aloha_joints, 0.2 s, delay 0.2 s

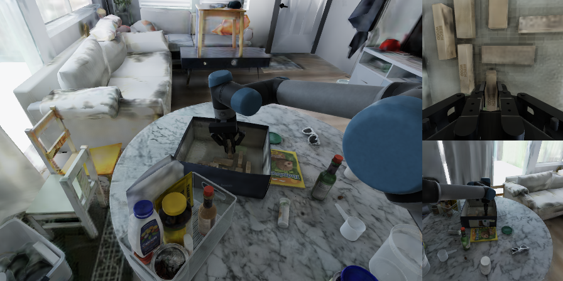R joints -191 -33 51 -99 -99 -139, 796 -60 38, -17 -12 -98, 77 60 -21, 14. Camera 376 437 585, 57 -54 -62, -66 -75 4
[-3.338, -0.583, 0.892, -1.736, -1.727, -2.422, 0.16]

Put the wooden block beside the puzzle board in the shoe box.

[-3.336, -0.590, 0.896, -1.740, -1.733, -2.419, 0.34]
